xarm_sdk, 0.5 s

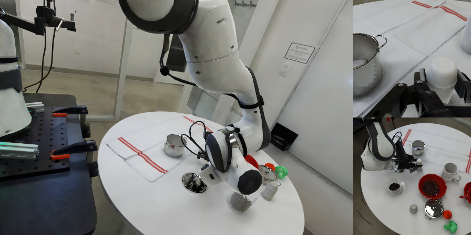R 668 -97 61, 41 80 -43, 89 -45 1, 40. Camera 132 -523 490, 55 72 -42, 84 -48 26
arm.set_servo_cartesian([667.9, -97.1, 60.9, 178.3, -64.5, 64.5])
arm.set_gripper_position(387)

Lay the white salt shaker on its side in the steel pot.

arm.set_servo_cartesian([657.9, -93.8, 77.1, 181.0, -64.3, 62.6])
arm.set_gripper_position(5)
